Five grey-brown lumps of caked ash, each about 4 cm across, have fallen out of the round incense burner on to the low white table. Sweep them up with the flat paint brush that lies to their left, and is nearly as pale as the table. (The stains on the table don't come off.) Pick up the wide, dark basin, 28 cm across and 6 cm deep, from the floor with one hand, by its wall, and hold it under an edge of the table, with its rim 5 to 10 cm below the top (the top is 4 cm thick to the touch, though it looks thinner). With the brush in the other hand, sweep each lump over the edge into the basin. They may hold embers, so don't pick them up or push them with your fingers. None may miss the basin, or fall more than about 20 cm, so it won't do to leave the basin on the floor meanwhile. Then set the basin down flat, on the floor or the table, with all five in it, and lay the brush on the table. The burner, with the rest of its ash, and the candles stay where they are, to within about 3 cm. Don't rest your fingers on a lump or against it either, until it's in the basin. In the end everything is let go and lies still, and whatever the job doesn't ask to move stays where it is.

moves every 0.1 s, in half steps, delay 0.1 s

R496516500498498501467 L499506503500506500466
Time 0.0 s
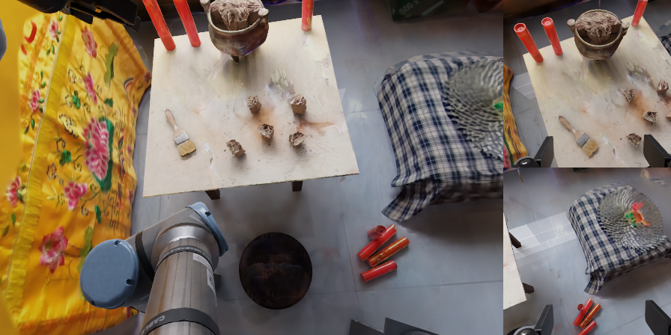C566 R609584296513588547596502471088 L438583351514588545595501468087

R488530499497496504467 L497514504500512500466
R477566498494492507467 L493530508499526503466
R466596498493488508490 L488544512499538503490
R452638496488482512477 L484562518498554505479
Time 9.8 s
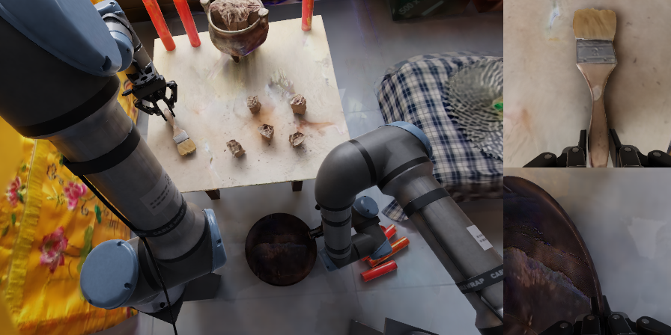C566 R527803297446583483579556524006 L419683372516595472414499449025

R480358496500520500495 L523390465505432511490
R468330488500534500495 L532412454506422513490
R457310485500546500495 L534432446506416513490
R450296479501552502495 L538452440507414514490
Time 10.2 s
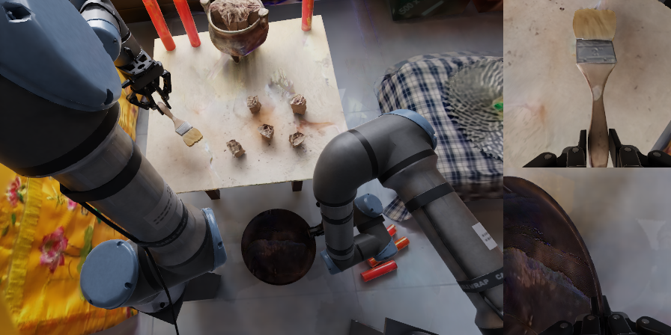C566 R525788297446583487581556518006 L421670369518596478430497429025

R445288477501558502495 L541466437507412514490
R442284476501560502495 L545476430505412515490
R442282476501560502495 L546482428505410515490
R444280475501554502495 L548486424505410515490
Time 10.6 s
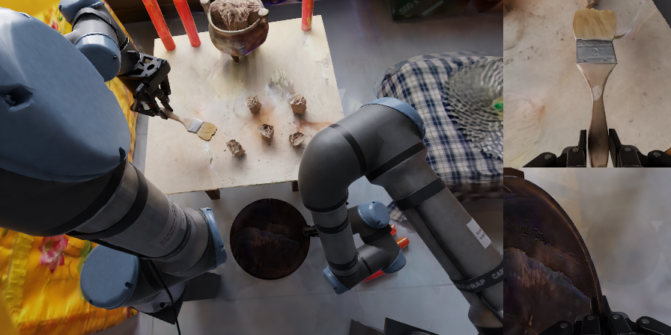C566 R519763294444583500583556499006 L426666361518598487460495408025

R446280475501546502495 L550488423507410514490
R450292477501534502495 L549490422507412514490
R454304477503524501495 L549490422507412514490
R463330482503516501495 L544492429506420513490
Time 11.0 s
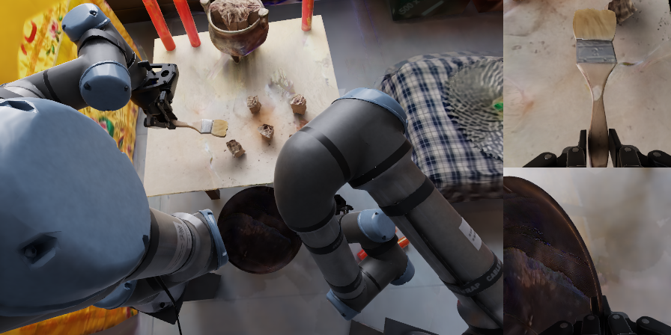C566 R513738291445583511581556482006 L432664352515599496497496400025

R468354484503512501495 L541492437506428513490
R477390489501508502495 L532494450504444509490
R482420491 L524496462503458507490
R489448494 L516498477503474505490
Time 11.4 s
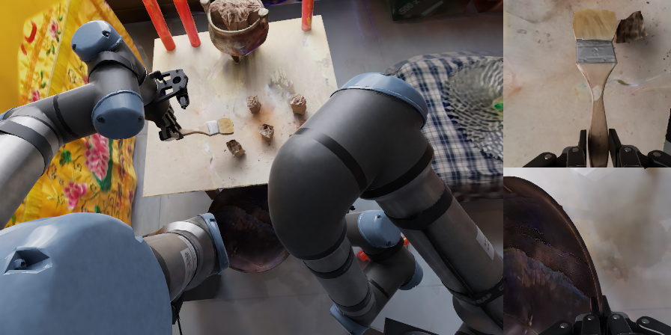C566 R508720289446583514580556478006 L437663344510600502527499404025

R494468496 L509498487502484504490
R497482499 L504498494501492502490
R498490501
R499494503
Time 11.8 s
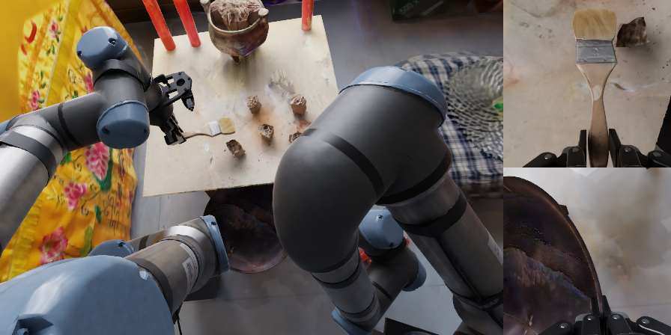C566 R508715288446583515580556477006 L438663342508600503536500407025

R499496503
R499496503
hold
hold
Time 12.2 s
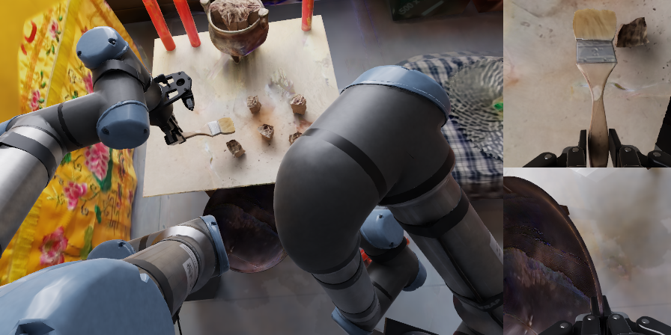C566 R507715288446583515579556477006 L438663341508600503536500407025

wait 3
L501516502
L501530502
L503568501
L504600500
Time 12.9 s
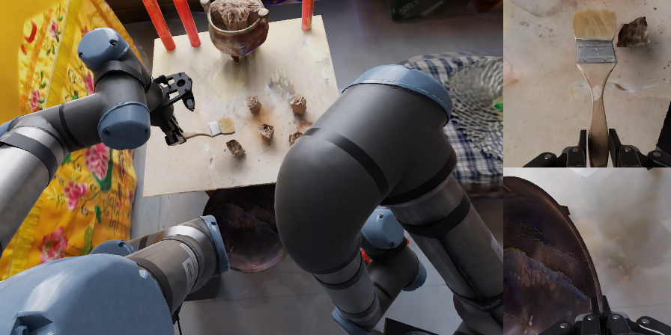C566 R507715288446583515579556477006 L438664342508600503536500407025

L517598470
L529588440
L543560409
L551536388
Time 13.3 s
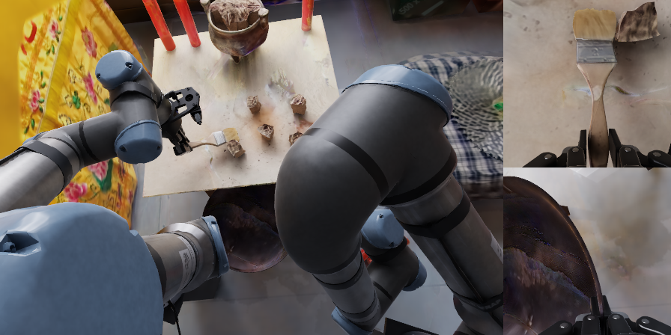C566 R507715288446583515579556477006 L440675339508600503536500407025

L554518380
L555510377
L552506380
L549504388
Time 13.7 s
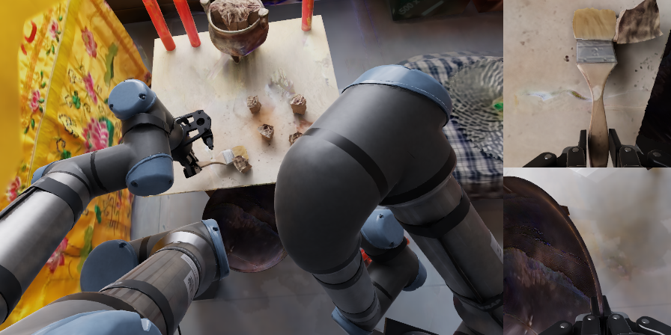C566 R507715288446583515579556477006 L446678325508600503536500407025

L545504395
L545504397
L537486414
L530470428
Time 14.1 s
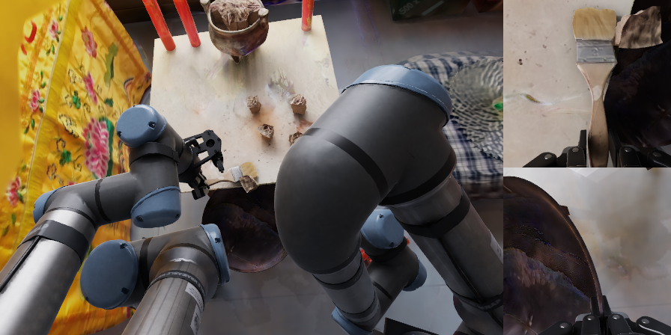C566 R507715288446583515579556477006 L452678314508600503536500407025

R512500501 L513432476
R525498501 L498398519
R550498503497500499495 L492398586499508498490
R572496504496500497495 L490410638499516498490
